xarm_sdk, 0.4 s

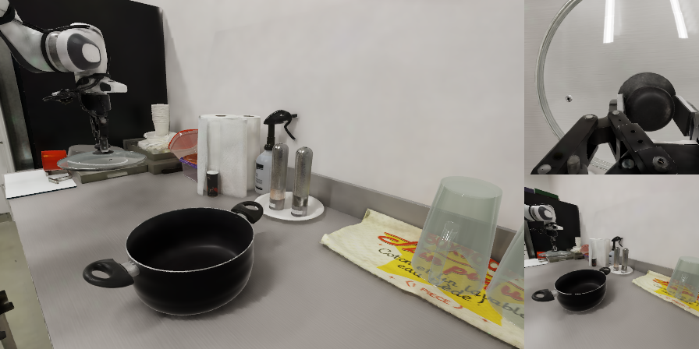R 508 367 182, -1 -2 -100, 9 100 -2, 46. Camera 257 -588 387, 67 67 -31, 71 -70 4
arm.set_servo_cartesian([507.6, 367.2, 181.8, -178.7, -0.7, 175.1])
arm.set_gripper_position(463)

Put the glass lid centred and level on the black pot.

arm.set_servo_cartesian([500.6, 287.0, 217.2, -180.0, 0.0, 176.4])
arm.set_gripper_position(44)
